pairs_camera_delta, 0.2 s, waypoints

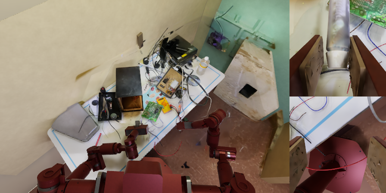R 239 207 1060, -36 27 89, 93 5 36, 45. L -30 208 1139, 19 -13 97, 97 -12 -21, 18. Camera 1198, 0 -48 -88

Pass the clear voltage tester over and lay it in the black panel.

R: position x=+42 y=+17 z=-8 rotation rx=+2.9 ry=+7.0 rz=-9.5 grip=-1 | L: position x=-63 y=+10 z=-3 rotation rx=+2.5 ry=-7.8 rz=+3.7 grip=-18
